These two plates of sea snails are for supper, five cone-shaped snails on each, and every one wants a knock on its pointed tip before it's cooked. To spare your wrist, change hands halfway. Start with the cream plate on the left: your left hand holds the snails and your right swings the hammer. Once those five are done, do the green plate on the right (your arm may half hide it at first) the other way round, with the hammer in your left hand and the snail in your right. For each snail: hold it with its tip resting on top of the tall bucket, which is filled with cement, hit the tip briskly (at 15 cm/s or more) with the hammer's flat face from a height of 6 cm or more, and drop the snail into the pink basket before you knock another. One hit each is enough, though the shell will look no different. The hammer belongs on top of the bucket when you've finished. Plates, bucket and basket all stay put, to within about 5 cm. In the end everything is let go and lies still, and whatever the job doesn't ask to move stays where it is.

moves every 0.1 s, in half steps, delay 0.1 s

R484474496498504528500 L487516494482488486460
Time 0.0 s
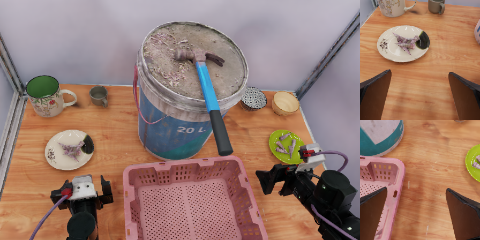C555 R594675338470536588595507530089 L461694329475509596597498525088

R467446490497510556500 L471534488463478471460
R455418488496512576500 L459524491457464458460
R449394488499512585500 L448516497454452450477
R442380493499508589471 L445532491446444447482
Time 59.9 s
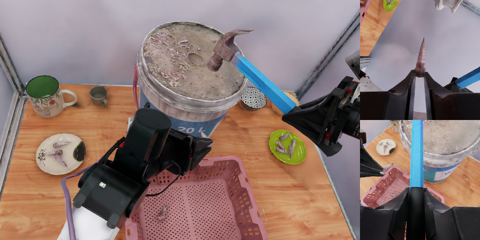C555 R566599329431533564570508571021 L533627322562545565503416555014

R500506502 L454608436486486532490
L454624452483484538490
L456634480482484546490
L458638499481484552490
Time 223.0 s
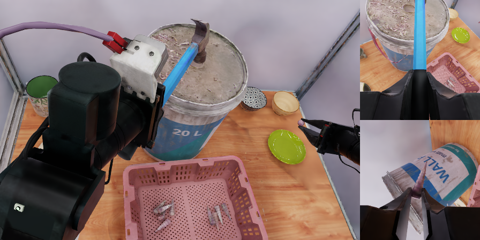C555 R603638354483554582486581444016 L504598324546530584589490454021

R380346479563450526490
R372354480559446526490
R361372486551444527490
R354386494543446526490
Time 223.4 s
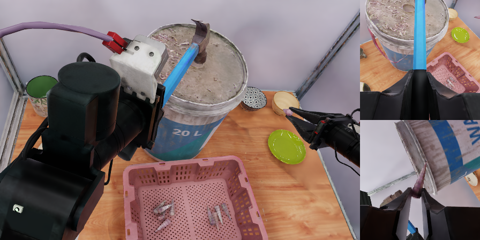C555 R583623350452530583489591460016 L504598324546530583588490454021

R364410505534454520490
R378414507530462520490
R404410508530472520490
R418410508530478520490
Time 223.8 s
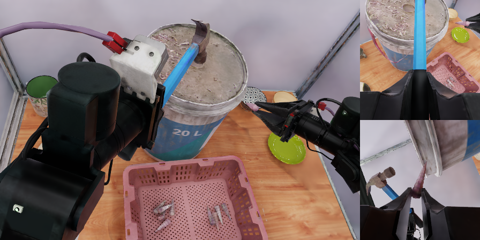C555 R561622350429523566493592461016 L504598324546530583588490454021

R424416509530480520490
R426424509528482520490
R436434510526484517490
R444440509526488517490
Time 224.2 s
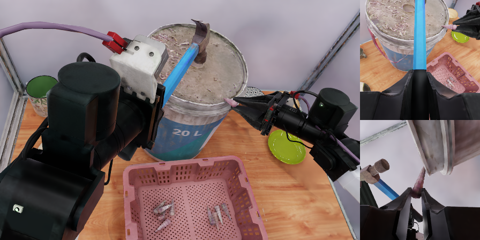C555 R548621351419517556494593463016 L504598324546530583588490454021

R465456510524494517490
R479474509520500515490
R493488507517504512490
R497504508511508507490
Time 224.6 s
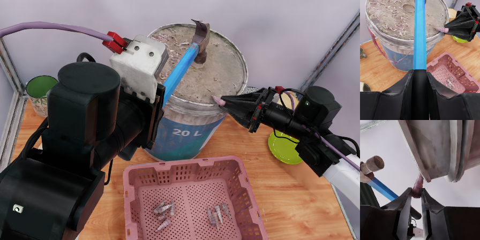C555 R542622351414511550493594467015 L504598324546530583588490454021

R499506508507508505490
R501510510502510502490
R501508508498510500490
R501506508496510499490
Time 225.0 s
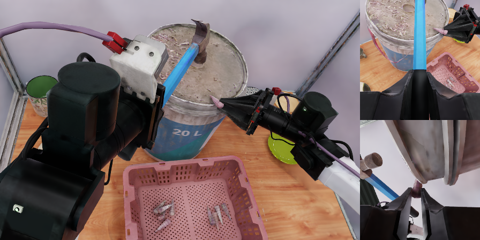C555 R541623351413506549490595471015 L504598324546530583588490454021

R501506510496510498490
R501506508496510498490
R501506508496510498490
R501506510494510497490
R501506508496510498490
R503506508496508498490
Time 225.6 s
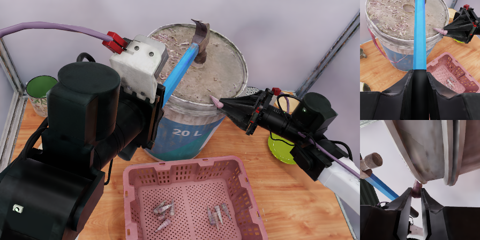C555 R541623351414506550490595472015 L504598324546530583588490454021

R503506508496508498490
R505506507496506499490
R505506507
R505506507
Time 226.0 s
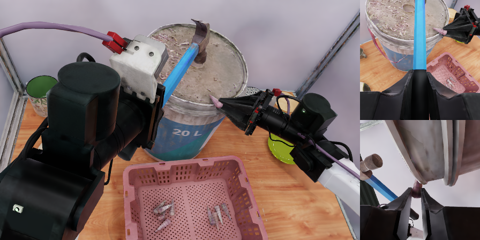C555 R541623351415506552489595471014 L504598324546530583588490454021

R503506506
R503506506
R501506506
R501506504
R501510504 L518502488500508502490
R499514504 L536502474500514502490
R499514504 L542502469500518500490
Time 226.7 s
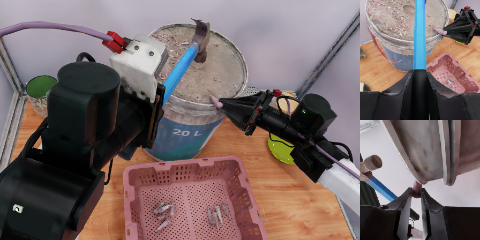C555 R541624351415506553489595470014 L504597324547529583588490454021

R498514504 L545500465500518500490
R498512504 L528502473500512500490
R498512504 L515502480500508500490
R498514504 L509544495487504504490
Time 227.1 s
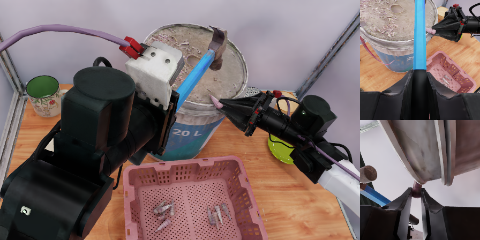C555 R541624351415506553489595471014 L510598322552529580585491448021

R498514504 L509586505475502509490
R498514504 L511626509462502513490
R498514504 L511648507456504517490
R498514504 L505564495479502507490
